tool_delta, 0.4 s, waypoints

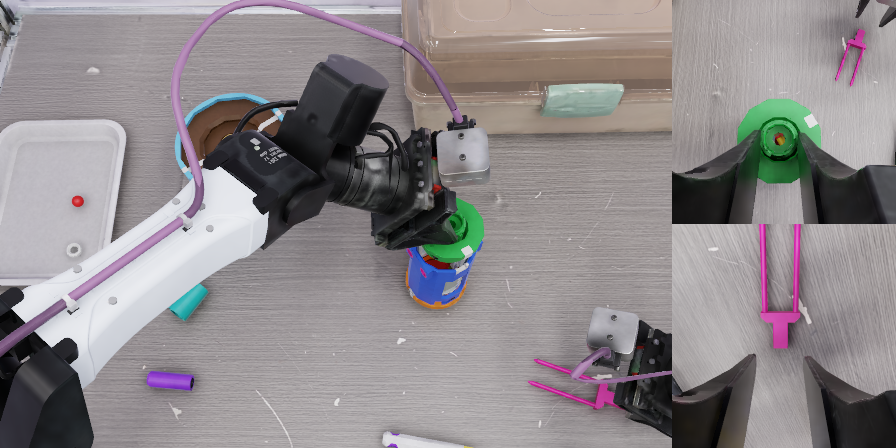R 302 803 163, -46 87 20, 36 -2 93, 40. L 91 667 316, 87 50 -1, -1 0 -100, 30. Camera 856, -3 90 42, 100 4 0

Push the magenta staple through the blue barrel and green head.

R493503527499500500499 L487499505500500500487
